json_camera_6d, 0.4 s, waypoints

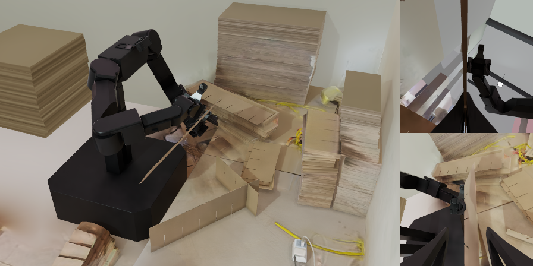R -11 -107 1722, 27 -1 96, 80 56 -22, 48. L 1 -58 1912, 20 -25 -95, -74 -67 2, 1. Camera 1274, 0 -83 -56
{"right": {"position": [-0.011, -0.107, 1.722], "rotation": [0.540, -0.825, -0.166, 0.796, 0.565, -0.217], "gripper": 0.048}, "left": {"position": [0.001, -0.058, 1.912], "rotation": [0.640, -0.700, 0.316, -0.742, -0.670, 0.021], "gripper": 0.001}}

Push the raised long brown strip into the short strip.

{"right": {"position": [-0.011, -0.107, 1.722], "rotation": [0.540, -0.825, -0.166, 0.797, 0.564, -0.217], "gripper": 0.050}, "left": {"position": [0.030, -0.103, 1.879], "rotation": [0.599, -0.774, 0.203, -0.799, -0.562, 0.214], "gripper": 0.000}}
